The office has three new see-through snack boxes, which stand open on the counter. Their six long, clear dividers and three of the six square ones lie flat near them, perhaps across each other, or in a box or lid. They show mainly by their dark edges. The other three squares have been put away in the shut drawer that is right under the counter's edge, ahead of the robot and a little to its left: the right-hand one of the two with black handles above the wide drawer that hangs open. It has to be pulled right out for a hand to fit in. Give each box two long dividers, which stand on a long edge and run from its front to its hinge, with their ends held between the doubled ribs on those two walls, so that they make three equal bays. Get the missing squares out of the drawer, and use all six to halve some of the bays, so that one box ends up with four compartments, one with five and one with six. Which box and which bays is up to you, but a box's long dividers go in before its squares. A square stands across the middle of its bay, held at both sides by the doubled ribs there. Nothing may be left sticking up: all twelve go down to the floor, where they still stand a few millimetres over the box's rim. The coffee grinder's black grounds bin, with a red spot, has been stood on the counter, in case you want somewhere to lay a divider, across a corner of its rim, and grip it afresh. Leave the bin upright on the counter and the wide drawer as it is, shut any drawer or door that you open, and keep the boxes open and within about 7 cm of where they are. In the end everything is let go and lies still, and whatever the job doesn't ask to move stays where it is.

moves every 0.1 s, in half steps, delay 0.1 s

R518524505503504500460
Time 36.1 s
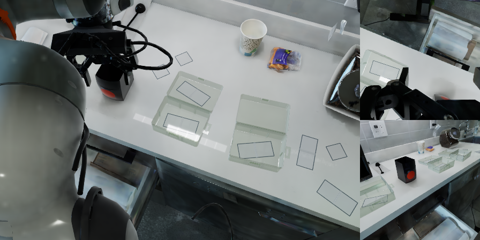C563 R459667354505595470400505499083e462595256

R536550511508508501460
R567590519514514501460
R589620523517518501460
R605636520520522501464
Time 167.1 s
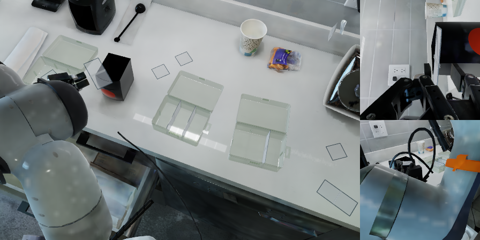C563 R432711393587498549501600502030e436624309

R531498518
R526500514
R518502511495496504500
R509504508495496504500
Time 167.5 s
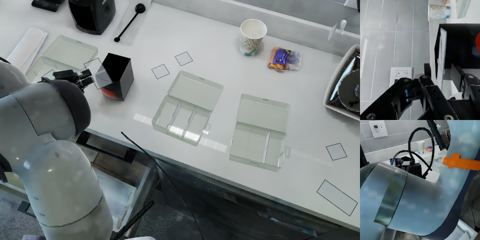C563 R435710394588497548502600503030e437624309

R505504506495496504500
R504504505495496504500
R504504505495496504470
R504504505495496504470
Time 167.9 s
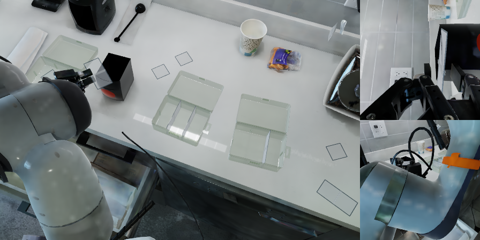C563 R435710395588497548502600503027e437624309

R505504503495496504473
R504500502497496503483
R503500500497498500492
hold
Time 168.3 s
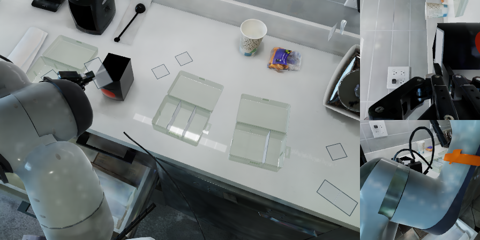C563 R436711395587499550500600501005e438623308

hold
hold
hold
hold
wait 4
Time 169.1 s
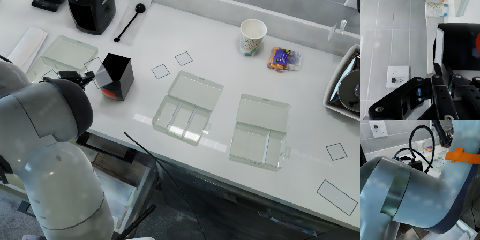C563 R436711395586499550500600501005e438622307

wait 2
R488482495500500503496
R477464489
R475432487487502522496
R481406485477502541496
R491388487466504559496
R499372487461502568496
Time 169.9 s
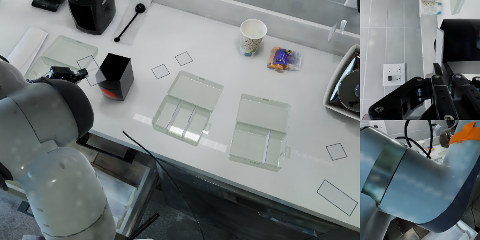C563 R431703394585517549485599491005e442615300

R507388483468500560496
R508412479476500548496
R507456478485500529496
R504492478490500516496
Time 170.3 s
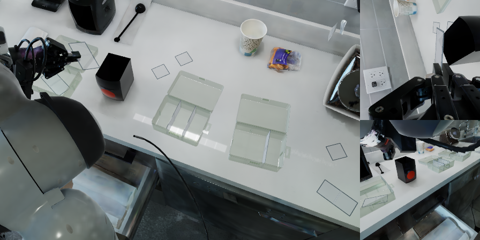C563 R431686395577545544460589478005e450603284

R503514482495500510496
R502518485495502507496
R502514487497502505496
R501508489498502507496
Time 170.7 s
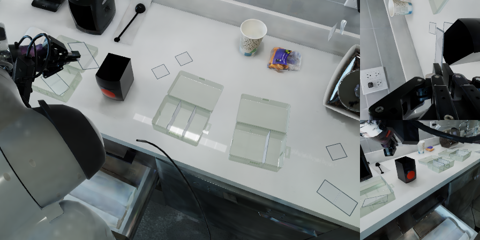C563 R431687393576548544459588476005e451601281

R501504492
R502498493
R503496495
R502496496
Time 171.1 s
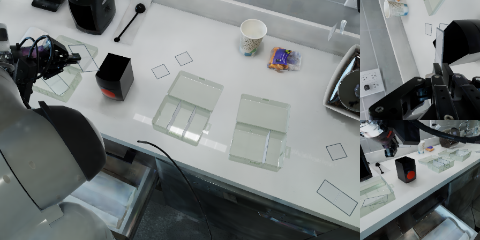C563 R431687392575550543456587476005e451601280

hold
hold
hold
hold
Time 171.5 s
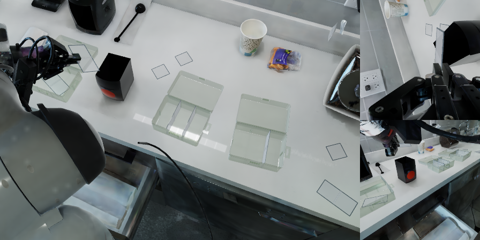C563 R431687392575550543456587476005e451601279

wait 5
R504502502499502498496e501502507
R518508503494504500496e504502507
R541516501486506499496e507502508
R568526499476510500496e512500508
R595534496467512502496e518500508
R618540492461514507496e524498506
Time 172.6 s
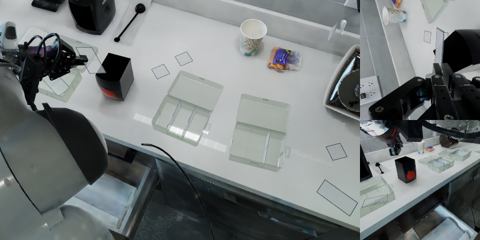C563 R439690391577553535455584470005e453601280

R637544486457516511496e528498502
R650546477452516515496e530496498
R657544466451516519496e532494494
R660544455451516527496e533494489
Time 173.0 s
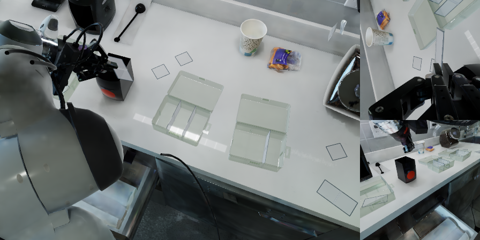C563 R462698389575565513445572457005e457601281

R661542447452514534496e535492485
R661540441456512538496e537492481
R659536435462512544496e537492478
R655534431470510548496e534492475
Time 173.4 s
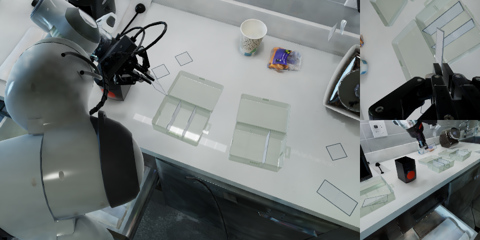C563 R487705381561579490429548448005e463600280

R649530428477508550496e533492474
R644524424485508550496e530492471
R638520424493506549496e529492469
R631514425500504548496e525492468
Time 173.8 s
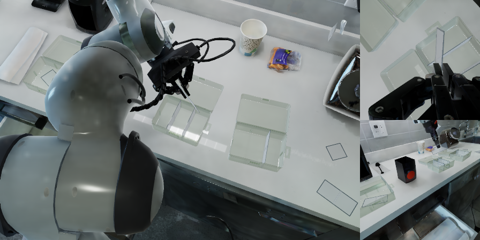C563 R511709370537591479416522450005e469599276

R625510425507504544496e522494467
R618506426513504539496e519494467
R611502429516502534496e516494467
R601498430519502528496e512494468
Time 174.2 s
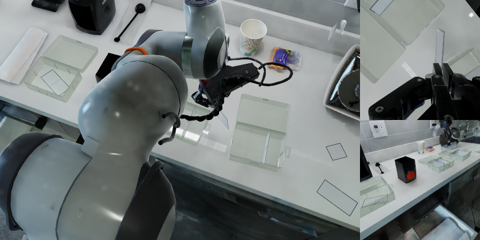C563 R533709360515597483411506454005e473598272

R589496435521502524496e511496470
R578496440520500520496e507496472
R566496445518500514496e506496476
R551498455515500511496e504498480
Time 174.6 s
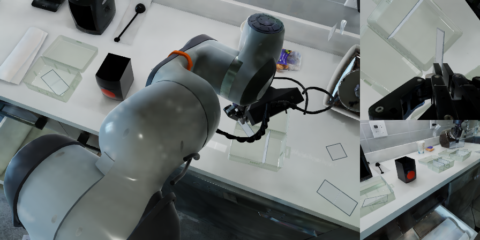C563 R549708350504600495410502457005e475598268

R533500465512498508496e502498485
R517502477508498506496e499498490
R502504487504496505496e499498496
R492506494
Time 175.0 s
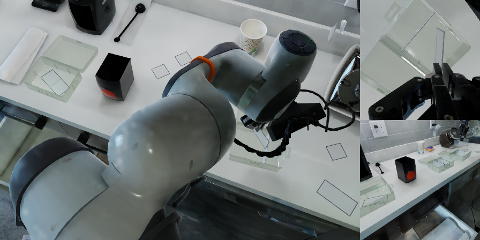C563 R555707346502600500409502458005e476597266

R487508498
R484508500
R484508500
R487508501
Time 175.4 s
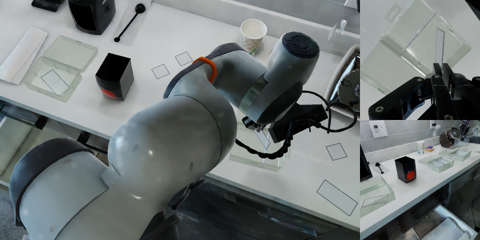C563 R555707346501600501410502457005e476597266

R490506498
R493504498
hold
hold
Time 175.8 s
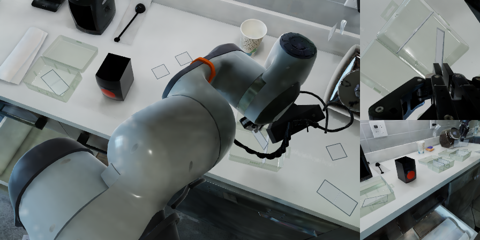C563 R553708346501600500410501456005e476597266

hold
R500514500
R500528500
R500538500
R503542503
R505538506
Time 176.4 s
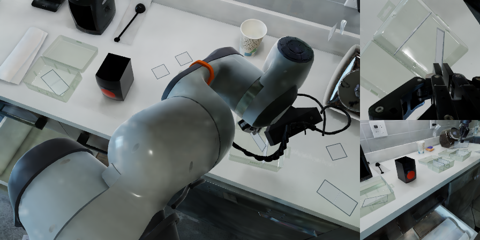C563 R552711345501600500410501456005e476597266

R508534506
R509528508
R509526508
R508522509
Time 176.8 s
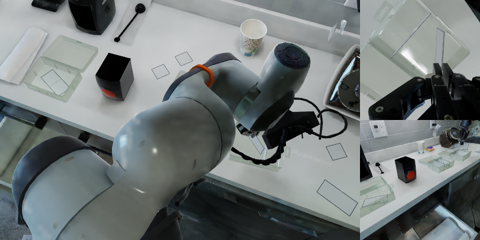C563 R552714345501600500410501456005e477598266

R508522509
R508518509
R508514509
R508512509
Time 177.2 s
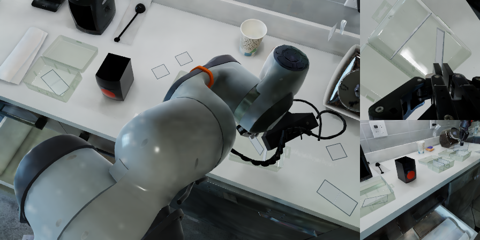C563 R552715345501600500410501456005e477598267

R508512509
R508510509
R507508508
R507502508
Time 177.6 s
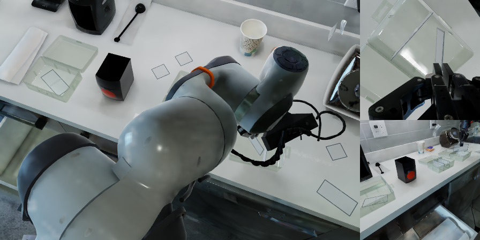C563 R553717345501600500410501456005e478598268

R505498506
R504496505
R501496502
hold
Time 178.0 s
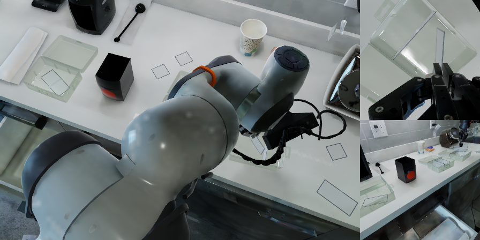C563 R553717346501600501410501456005e479598268

hold
hold
hold
hold
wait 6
